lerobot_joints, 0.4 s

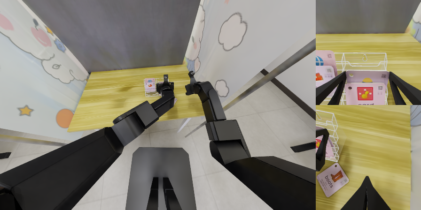R joints -19 9 6 -81 -12 15 59, 643 -180 99, 61 20 -77, 33 -94 1, 0. L joints 35 8 -56 49 41 51 0, 703 -16 90, 93 10 -35, 10 -99 1, 78. Torso joints 40. Base. Camera 217 23 596, 50 1 -86, 1 -100 -1
{"right_j1.pos": -19.3, "right_j2.pos": 8.8, "right_j3.pos": 6.3, "right_j4.pos": -80.6, "right_j5.pos": -12.1, "right_j6.pos": 14.7, "right_j7.pos": 59.2, "right_grip.pos": 0, "left_j1.pos": 34.8, "left_j2.pos": 8.3, "left_j3.pos": -55.5, "left_j4.pos": 49.3, "left_j5.pos": 40.5, "left_j6.pos": 51.0, "left_j7.pos": -0.4, "left_grip.pos": 78, "t1.pos": 40.0, "forward.pos": 0.0, "left.pos": 0.0, "turn_left.pos": 0.0}

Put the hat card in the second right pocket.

{"right_j1.pos": -19.3, "right_j2.pos": 8.8, "right_j3.pos": 6.3, "right_j4.pos": -80.6, "right_j5.pos": -12.1, "right_j6.pos": 14.7, "right_j7.pos": 59.2, "right_grip.pos": 0, "left_j1.pos": 34.9, "left_j2.pos": 8.1, "left_j3.pos": -55.5, "left_j4.pos": 48.9, "left_j5.pos": 40.5, "left_j6.pos": 50.7, "left_j7.pos": -0.3, "left_grip.pos": 75, "t1.pos": 40.0, "forward.pos": 0.0, "left.pos": 0.0, "turn_left.pos": 0.0}
